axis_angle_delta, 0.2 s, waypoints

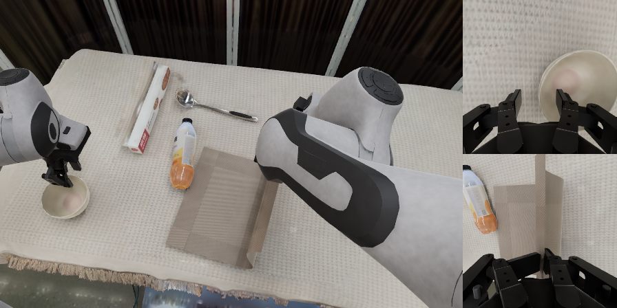R 409 -59 210, 1 30 -95, -15 -94 -29, 0. L 385 467 60, -19 0 -98, -98 0 19, 45. Camera 104 -4 870, 44 7 -89, 15 -99 0

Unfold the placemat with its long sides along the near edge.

right position: -0.8 -3.7 -2.6; rotation: 0.59 -0.76 0.28 3.5; gripper: 0.0
left position: 0.0 0.0 0.0; rotation: -0.88 -0.32 0.34 0.1; gripper: 4.5
